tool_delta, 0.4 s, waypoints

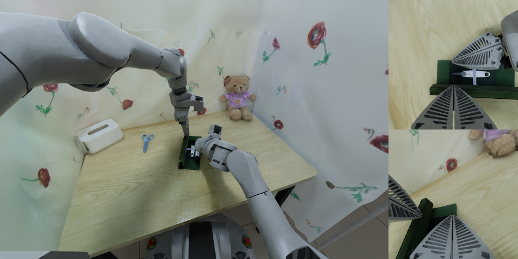R 29 560 595, -18 59 79, 93 37 -7, 0. L -39 513 606, 9 99 6, -8 6 -99, 0. Base. Camera 578, 0 63 78, 100 1 0

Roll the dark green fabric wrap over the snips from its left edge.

R490501502500498500500 L492501496499502500500 B500500500
